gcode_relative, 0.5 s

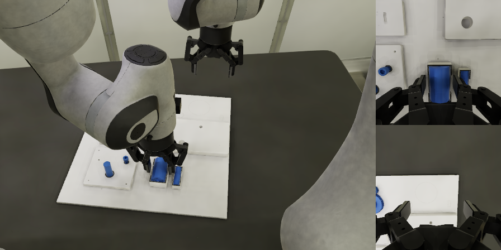R 543 -168 125, -1 1 -100, -27 -96 -1, 83. L 330 -2 36, 3 -1 -100, -26 -97 0, 43. Camera -151 5 702, 67 -10 -74, -15 -99 0

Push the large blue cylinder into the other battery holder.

T2 G91 G1 X7.3 Y2.5 Z76.4 A0.0 B0.4 C0.1 S50.4
